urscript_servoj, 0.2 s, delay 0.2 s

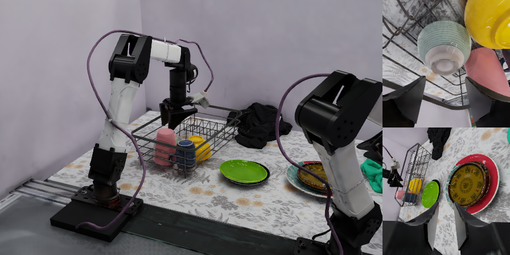R joints -46 62 34 -21 -70 4, 253 -338 181, 83 49 -26, 15 -65 -75, 26. L joints -8 116 100 -75 -1 37, 358 280 111, -1 0 -100, -70 -71 0, 66. Camera -684 -224 579, 86 35 -38, 37 -93 0
servoj([-0.8094, 1.0780, 0.5998, -0.3710, -1.2205, 0.0762]) # right
rq_move(181) # right
servoj([-0.1383, 2.0262, 1.7490, -1.3051, -0.0091, 0.6512]) # left
rq_move(68) # left

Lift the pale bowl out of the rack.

servoj([-0.1420, 2.0036, 1.6671, -1.2047, -0.0121, 0.6563]) # left
